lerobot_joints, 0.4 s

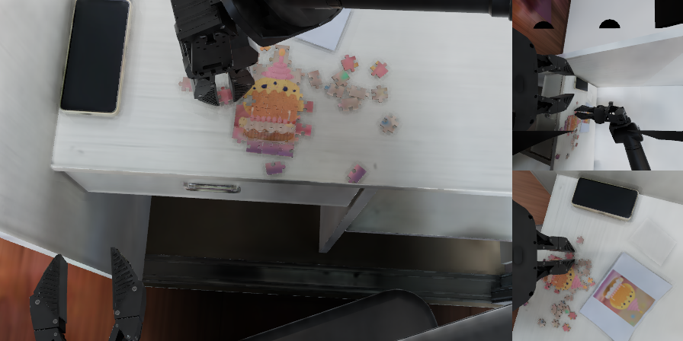R joints -77 -18 99 -72 -157 25 -67, 454 -19 18, 0 0 -100, -5 -100 1, 19. L joints 67 32 -6 -141 7 -10 21, 266 175 142, 95 -15 -26, -17 -99 -2, 50. Camera 149 33 797, 24 -7 -97, -30 -95 0
{"right_j1.pos": -76.6, "right_j2.pos": -17.9, "right_j3.pos": 99.4, "right_j4.pos": -71.8, "right_j5.pos": -157.1, "right_j6.pos": 24.8, "right_j7.pos": -66.6, "right_grip.pos": 17, "left_j1.pos": 67.0, "left_j2.pos": 31.7, "left_j3.pos": -6.4, "left_j4.pos": -140.8, "left_j5.pos": 6.5, "left_j6.pos": -9.9, "left_j7.pos": 20.6, "left_grip.pos": 46}

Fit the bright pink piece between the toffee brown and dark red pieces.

{"right_j1.pos": -74.2, "right_j2.pos": -30.0, "right_j3.pos": 97.6, "right_j4.pos": -94.8, "right_j5.pos": -157.4, "right_j6.pos": 5.4, "right_j7.pos": -72.5, "right_grip.pos": 14, "left_j1.pos": 67.0, "left_j2.pos": 31.7, "left_j3.pos": -6.4, "left_j4.pos": -140.8, "left_j5.pos": 6.5, "left_j6.pos": -9.9, "left_j7.pos": 20.6, "left_grip.pos": 46}
